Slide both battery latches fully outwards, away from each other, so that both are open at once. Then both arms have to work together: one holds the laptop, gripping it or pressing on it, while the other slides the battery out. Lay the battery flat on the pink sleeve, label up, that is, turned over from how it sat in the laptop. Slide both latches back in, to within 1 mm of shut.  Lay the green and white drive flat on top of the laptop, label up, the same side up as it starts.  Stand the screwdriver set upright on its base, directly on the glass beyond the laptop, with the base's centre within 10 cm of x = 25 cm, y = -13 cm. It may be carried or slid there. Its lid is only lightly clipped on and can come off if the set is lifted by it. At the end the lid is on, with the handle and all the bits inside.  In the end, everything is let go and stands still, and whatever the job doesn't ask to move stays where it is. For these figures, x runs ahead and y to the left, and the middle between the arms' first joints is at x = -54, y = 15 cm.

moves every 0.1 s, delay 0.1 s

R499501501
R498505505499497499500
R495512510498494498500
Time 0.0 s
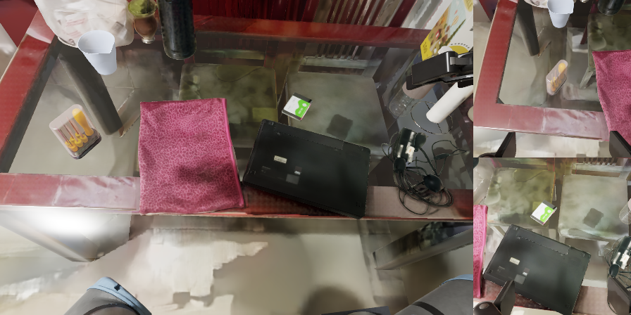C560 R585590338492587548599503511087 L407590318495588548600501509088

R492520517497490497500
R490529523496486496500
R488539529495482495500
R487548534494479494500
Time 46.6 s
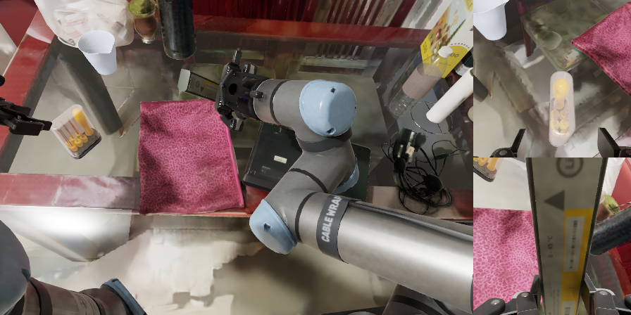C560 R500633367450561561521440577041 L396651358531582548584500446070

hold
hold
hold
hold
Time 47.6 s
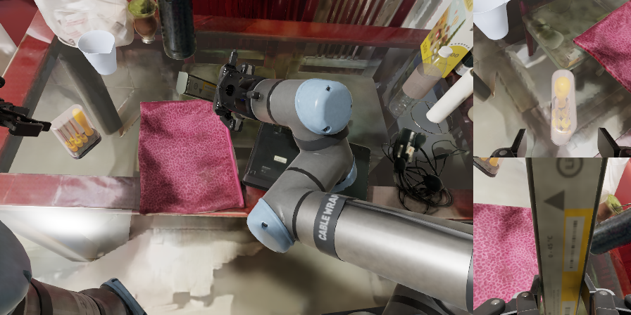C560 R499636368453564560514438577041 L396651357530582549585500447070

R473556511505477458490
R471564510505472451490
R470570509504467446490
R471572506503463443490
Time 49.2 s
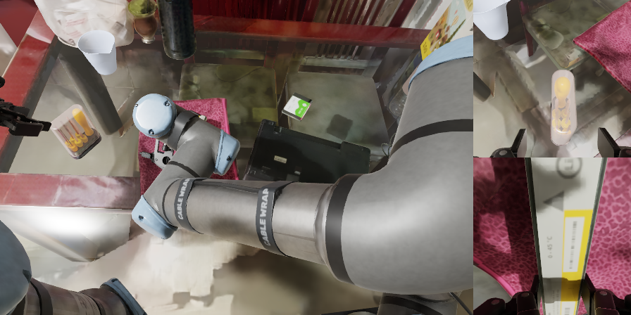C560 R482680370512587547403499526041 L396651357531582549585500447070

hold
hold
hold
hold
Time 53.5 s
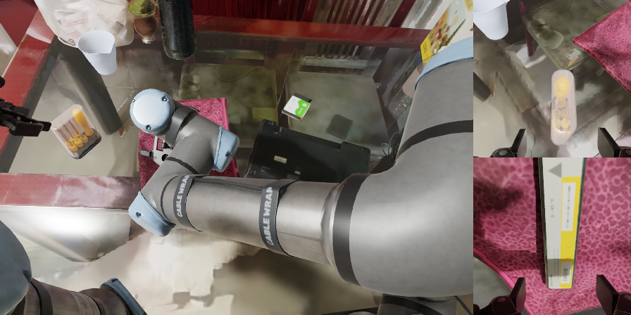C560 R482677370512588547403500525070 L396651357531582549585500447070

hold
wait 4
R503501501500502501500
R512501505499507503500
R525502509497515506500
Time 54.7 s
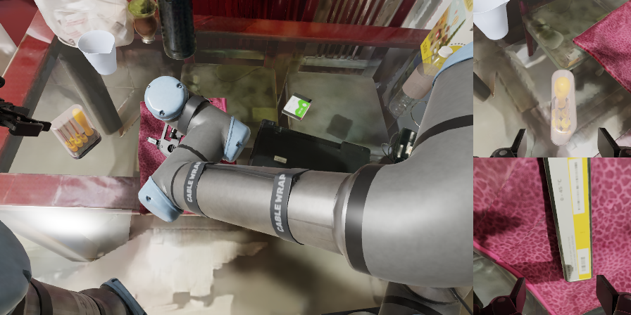C560 R492677374514591539412493547070 L396651357531582549585500447070

R592501518488560521500
R596498515487565521500
R596496511487567521500
R594494506487567520500
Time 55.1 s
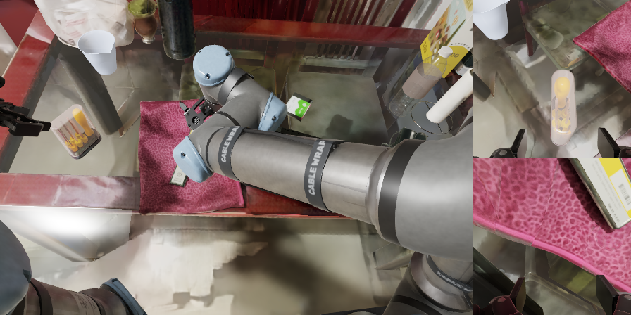C560 R514678379513597522448487584070 L396651357531582549585500447070

R589492502488565518500
R581491499488561516500
R570490497489554513500
R557491496491545511500
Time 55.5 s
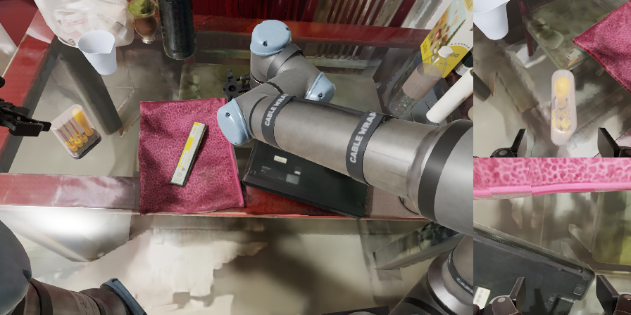C560 R535676379506600507500493600070 L396651357531582549585500447070

R541493496493534508500
R527495497496522505500
R515497498498513503500
R508498499499506501500
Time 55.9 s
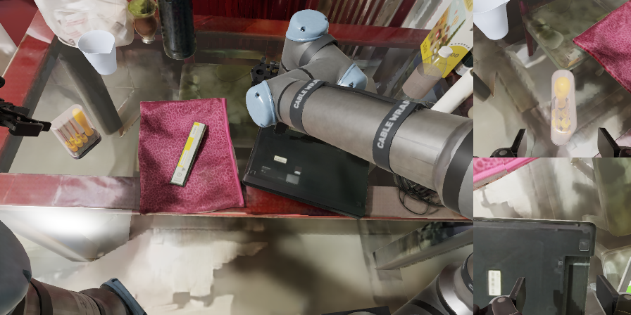C560 R544674379501600501526499596070 L396651357531582549585500447070

R505500499499503501500
R503500499
R502501499
hold
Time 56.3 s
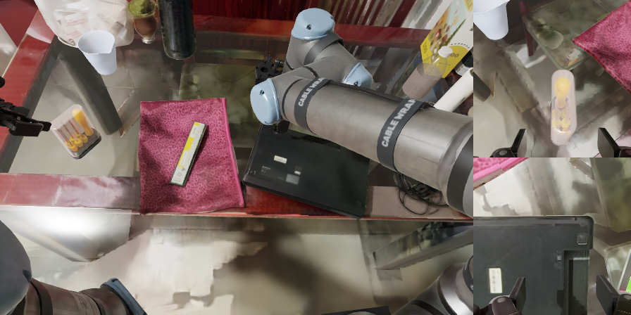C560 R545674379500600500529500596070 L396651357531582549585500447070

hold
hold
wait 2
R499503500500500499460
R499505501500500499460
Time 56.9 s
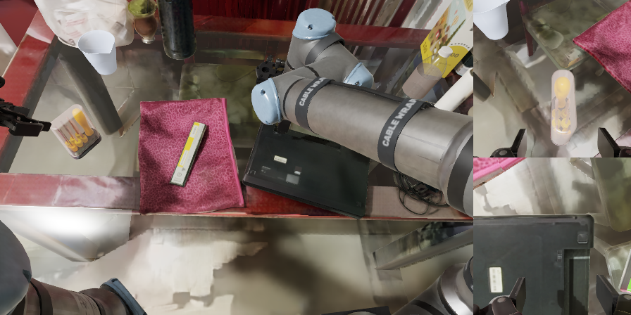C560 R545674378500600500529500596070 L396651357531582549585500447070

R498509501500500499460
R498513501
R498511501500500500460
R498512501500500500460
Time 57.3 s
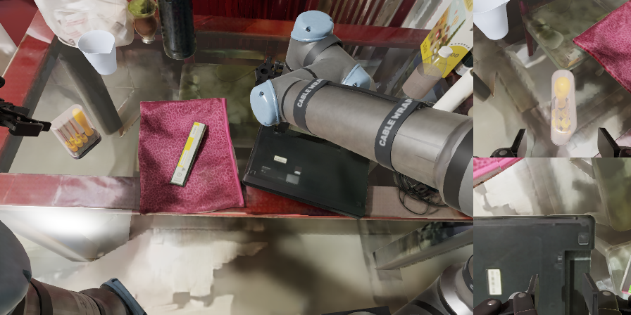C560 R545676378500600500529500596030 L396651357531582549585500447070

R498512501500500500470
R498512501500500500470
R498512501500500500475
R497512501500500500486
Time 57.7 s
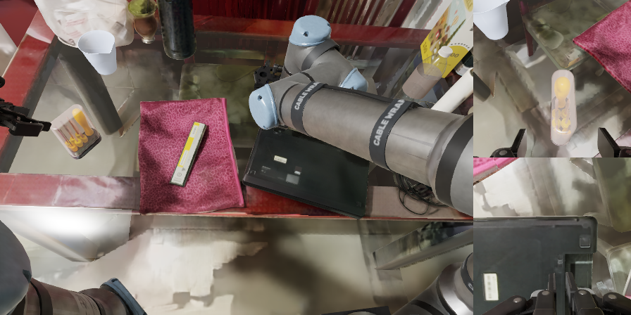C560 R545679379500600500529500596003 L396651357531582549585500447070

R497511501
R497511501
R498508501
R498507501
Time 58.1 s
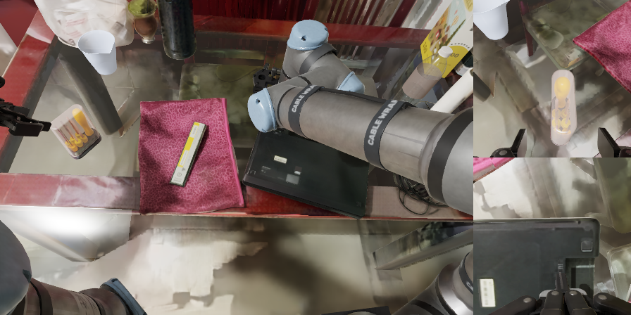C560 R544681379500600500529500596000 L396651357531582549585500447070

R498507501
R498507501
R498507500
R499506500
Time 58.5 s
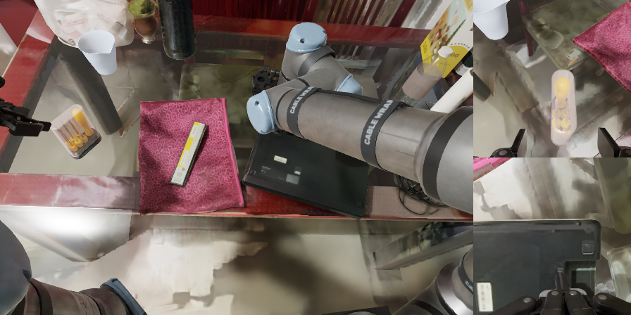C560 R544683379500600500529500596000 L396651357531582549585500447070

R499506500
R499505500
R499505501
R499505501
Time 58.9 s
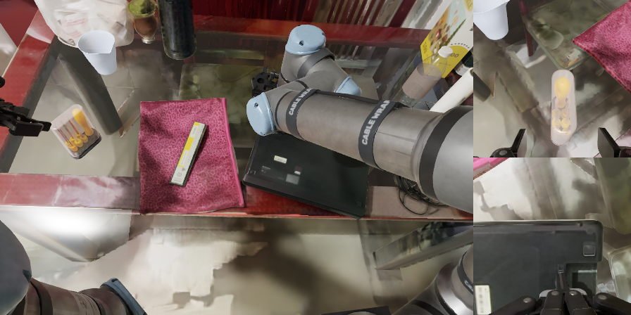C560 R544684379500600500529500596000 L396651357531582549585500447070

R499505501
R499505500
R499505500
R499504500
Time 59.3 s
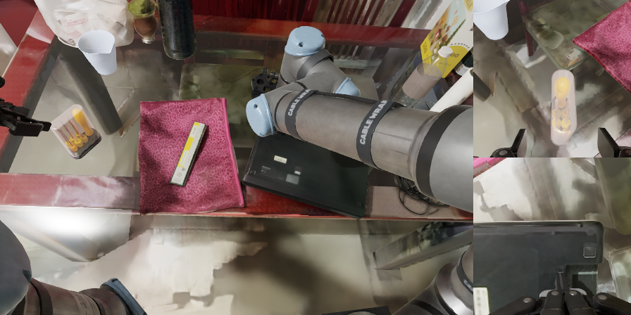C560 R544685379500600500529500596000 L396651357531582549585500447070

R499504500
R499504500
R499505500
R499504500
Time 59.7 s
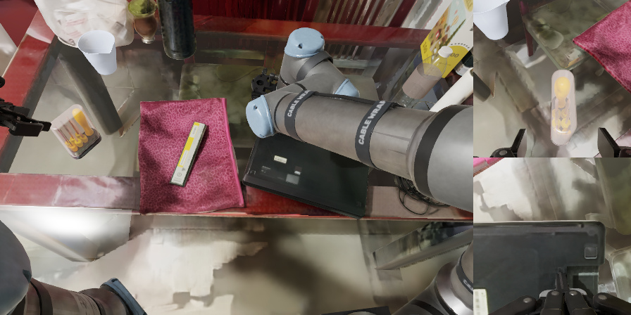C560 R544686379500600500529500596000 L396651357531582549585500447070

R499503500
R499503500
R499503500
R499503500
R499503500
R499502499
R499502499
R500502499
R500502499
R500503499
R500503499
R499503499
R499503499
R500502499
hold
R501502499
R503502498
R504502498
R506502497
R507502497
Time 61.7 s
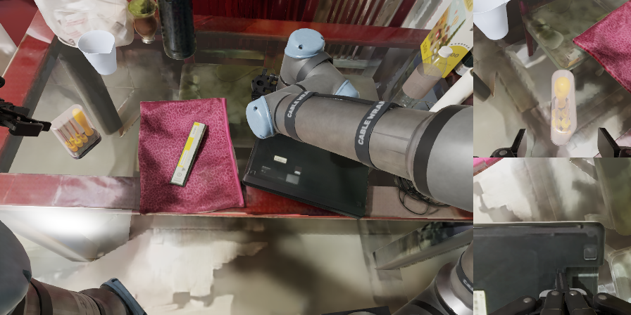C560 R544686379500600500529500596000 L396651357531582549585500447070

R507502497
R506502497
R505502498
R504499498
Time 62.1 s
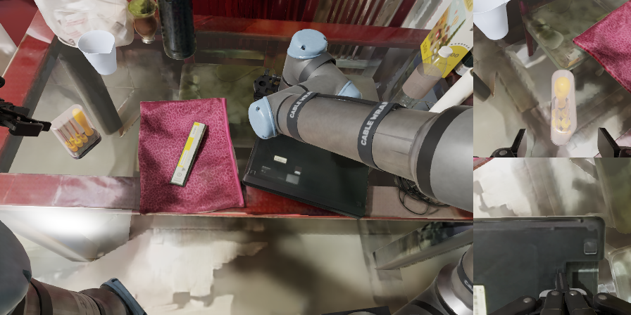C560 R545686379500600500529500596000 L396651357531582549585500447070

R503497498
R506495497
R510494497
R514494496
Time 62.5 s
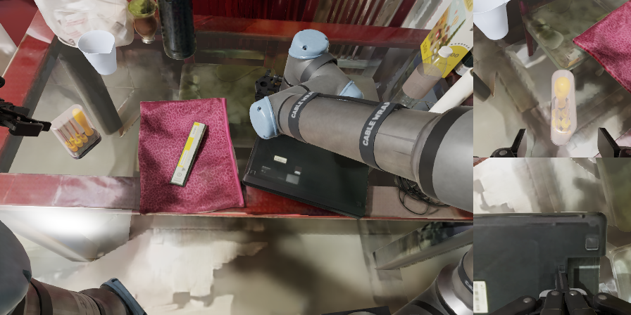C560 R546685378500600499529501596000 L396651357531582549585500447070

R518496495
R516497496
R517498495
R519499495
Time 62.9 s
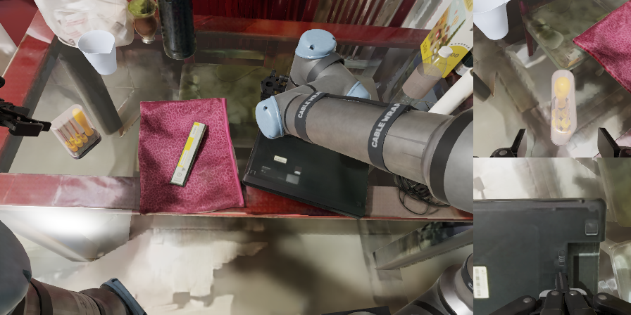C560 R550685377500600499529501596000 L396651357531582549585500447070

R515499496
R517499496
R518499496
R515499496
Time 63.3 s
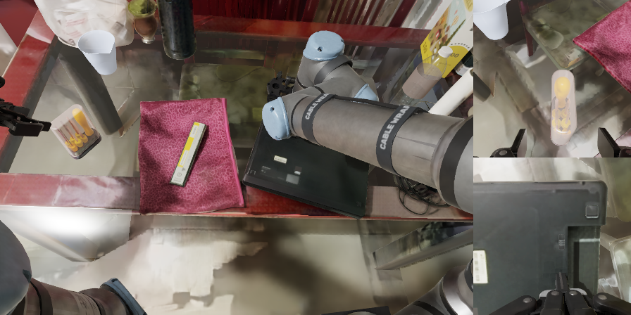C560 R554685376500600499529501596000 L396651357531582549585500447070

R517499496
R519499495
R516499496
R517499496
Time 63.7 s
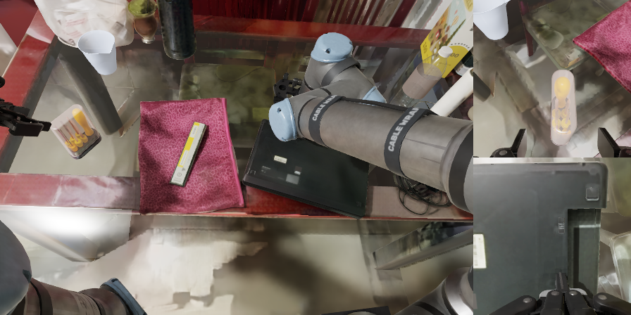C560 R558685374500600499529501596000 L396651357531582549585500447070

R518499496
R515499496
R517499496
R519499495
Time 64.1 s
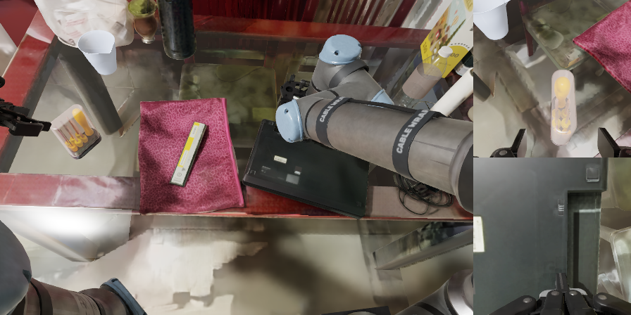C560 R562685373500600499529501596000 L396651357531582549585500447070

R516499496
R517499496
R519499496
R515499497
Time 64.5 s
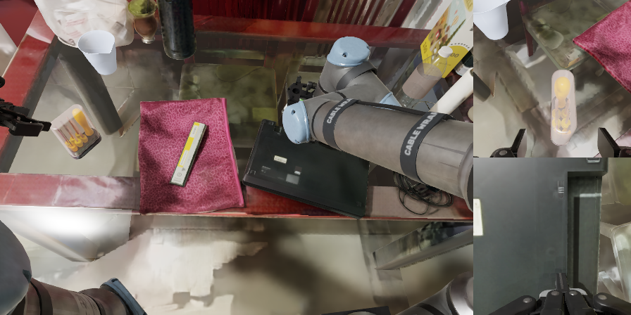C560 R566684372500600499529501596000 L396651357531582549585500447070

R517499496
R518498495
R516499496
R517499496
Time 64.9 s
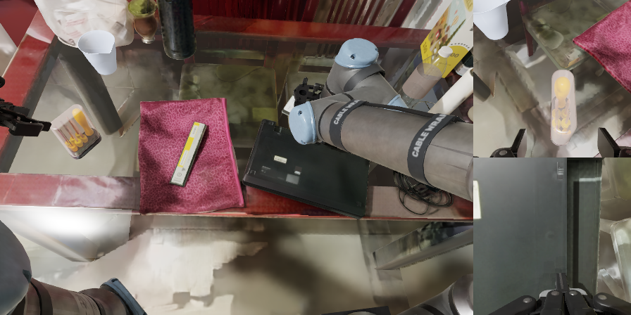C560 R571684371500600499529501596000 L396651357531582549585500447070

R519499495
R516499496
R517499496
R519499495
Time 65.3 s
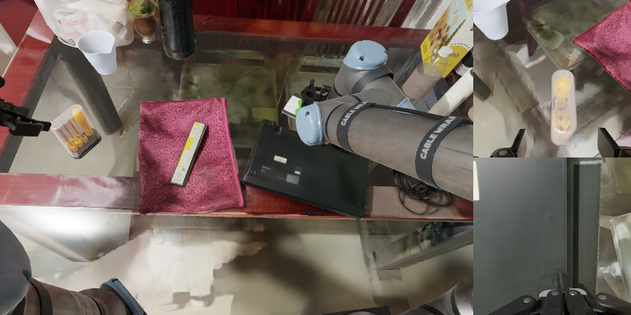C560 R575684370500600499529501596000 L396651357531582549585500447070

R515499496
R517499496
R519499496
R516499496
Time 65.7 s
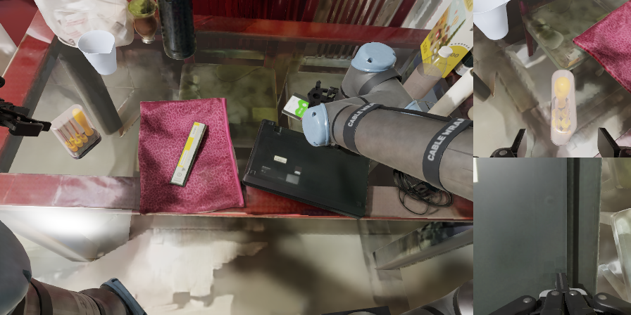C560 R579684368500600499529501596000 L396651357531582549585500447070

R517499496
R519499495
R515499496
R516500496
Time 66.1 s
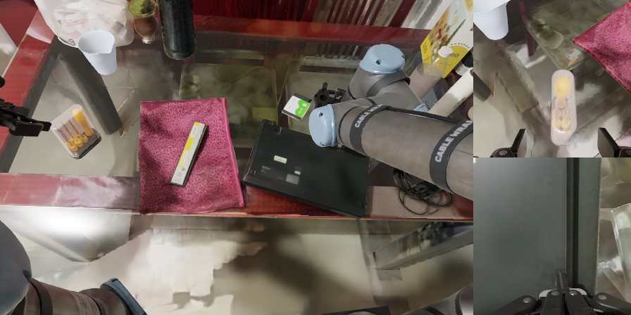C560 R583684367500600499529501596000 L396651357531582549585500447070

R517500496
R515502497
R512504498
R508505499
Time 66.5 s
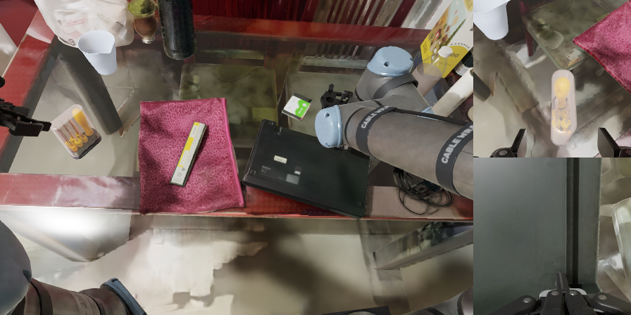C560 R586685366500600499529501596000 L396651357531582549585500447070

R505506500
R502505500
R501504500
R499502501
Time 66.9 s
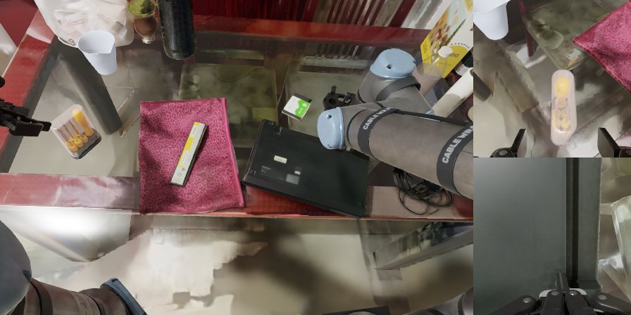C560 R587686366500600499529500596000 L396651357531582549585500447070

R497501501
R496501502
R495501502
R494501502
R494501502
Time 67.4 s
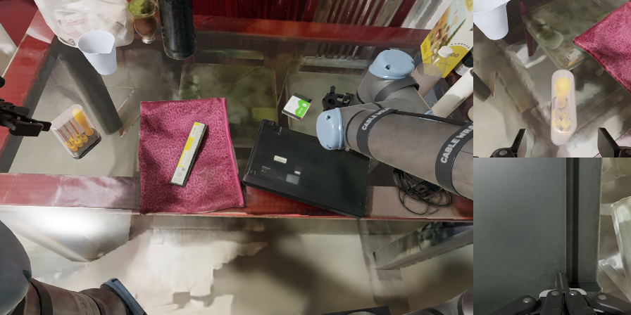C560 R587686366500600500529500596000 L396651357531582549585500447070

R495501502
R496501502
R497499501
R498496501
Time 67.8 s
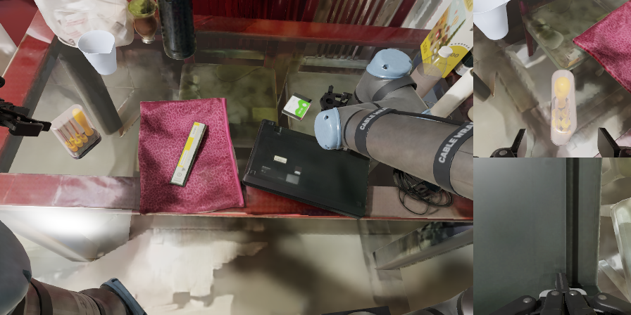C560 R586686367500600500529500596000 L396651357531582549585500447070

R496491501500500500540
R495486502500500500540
R493482503501500500540
R491480504501500500540
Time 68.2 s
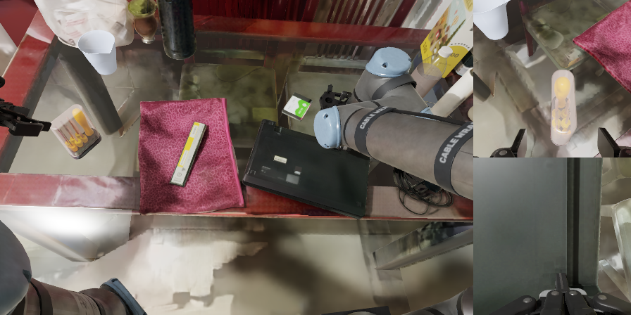C560 R585684367500600499529501596009 L396651357531582549585500447070

R490479504501500500540
R489479505501500500540
R489479505500500500540
R489479505500500500540
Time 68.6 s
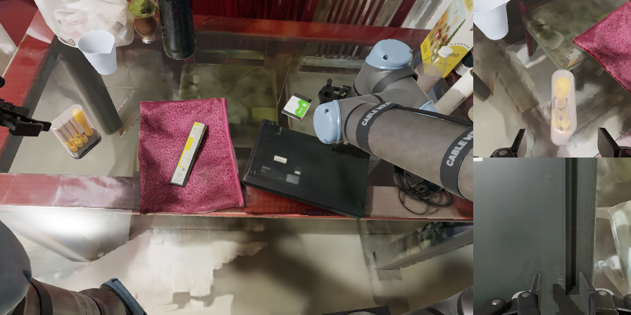C560 R582679367500600500529500596044 L396651357531582549585500447070

R489479505500500500540
R488478505500500500531
R488479505501500500516
R488479504501500500508
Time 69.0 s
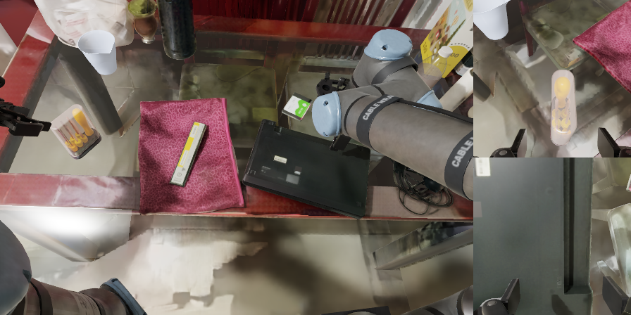C560 R580675368500600499529501596082 L396651357531582549585500447070

R488479504501500500505
R488478504
R490481504
R491483504
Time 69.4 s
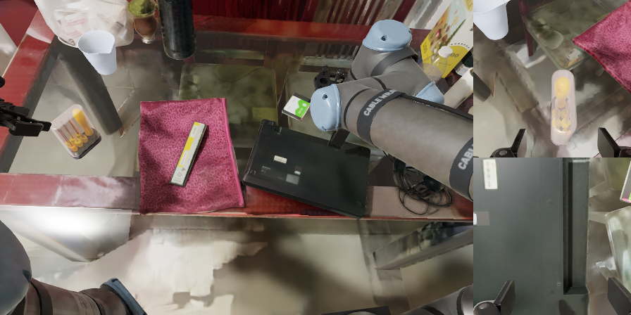C560 R577670369500600500529500596087 L396651357531582549585500447070

R494488503
R496492503
R498495502
R499497502
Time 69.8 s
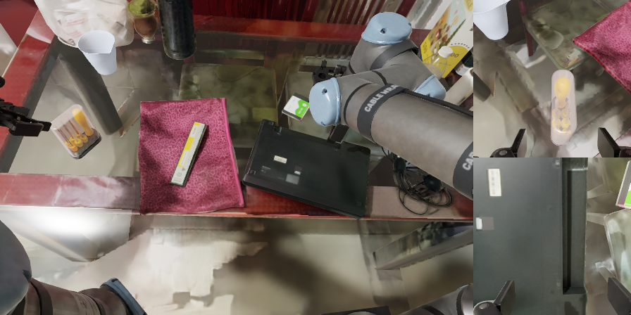C560 R576668369500600500529500596087 L396651357531582549585500447070

R499497502
R499498502
R499498501
hold
hold
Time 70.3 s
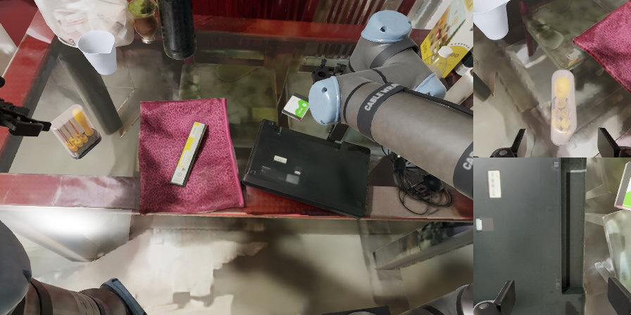C560 R576667370500600500529500596087 L396651357531582549585500447070

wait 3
R500501501500499500500
R499501505500496500500
R497502510500491500500
R495503517500486500500
R493504524499480500500
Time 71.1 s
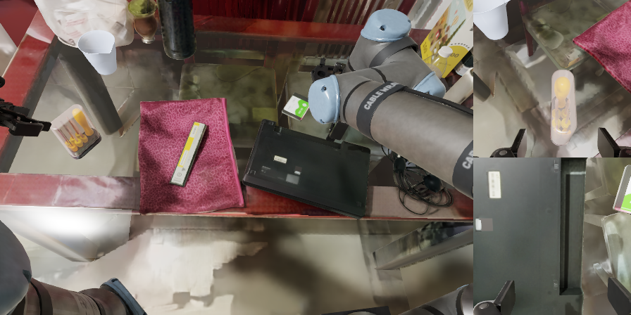C560 R575667371500600500525499597087 L396651357531582549585500447070

R491506531499475500500
R490507536499470500500
R489510541500465500500
R487512544500462500500
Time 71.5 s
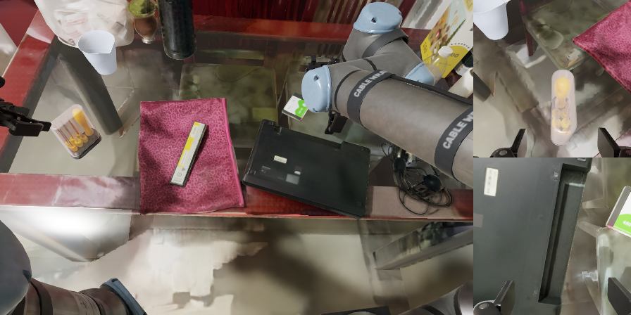C560 R573668379500600500503500600087 L396651357531582549585500447070

R486514547500459500500
R486516550500457500500
R486517551500456500500
R486519551500456500500
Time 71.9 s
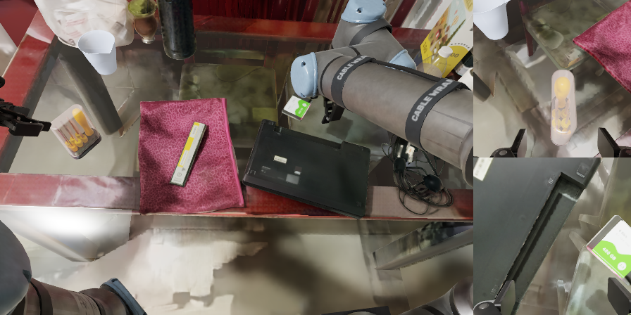C560 R569671390500600500469500595087 L396651357531582549585500447070

R487521549500457500500
R488522547499458500500
R488522543499460500500
R490522540499463500500
